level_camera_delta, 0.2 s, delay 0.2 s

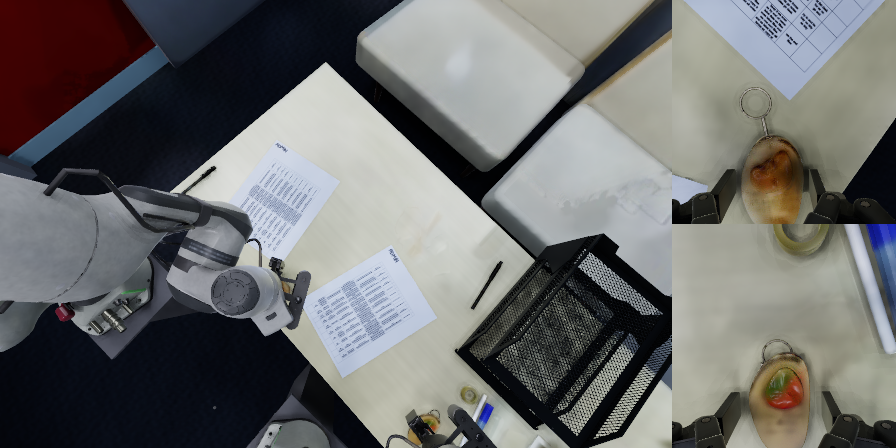R 208 842 -333, 0 100 0, 65 0 -76, 70. L -156 845 -5, 0 100 0, -27 0 -96, 65. Camera 852, 0 98 19, 100 0 0

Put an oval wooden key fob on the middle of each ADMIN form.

R500502501500500500501 L499500500500500500499
